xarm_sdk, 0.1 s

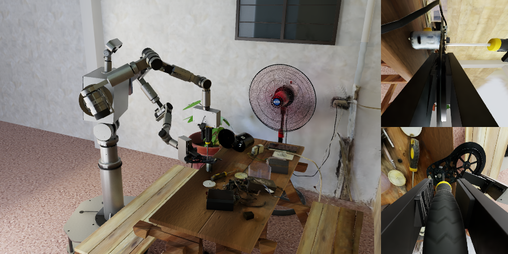R 516 -156 203, 1 9 -100, -88 47 3, 30. L 463 -104 65, 67 -74 1, -1 0 100, 6. Camera 617 -1835 875, -10 93 -34, 99 11 0
right.set_servo_cartesian([516.0, -155.5, 202.6, 178.3, 4.9, -117.9])
right.set_gripper_position(351)
left.set_servo_cartesian([463.5, -103.8, 65.1, 89.6, -0.1, 42.4])
left.set_gripper_position(76)

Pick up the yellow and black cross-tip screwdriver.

right.set_servo_cartesian([514.6, -154.4, 203.4, 178.7, 4.5, -125.9])
right.set_gripper_position(0)
left.set_servo_cartesian([463.4, -103.9, 65.2, 89.7, -0.1, 42.3])
left.set_gripper_position(5)
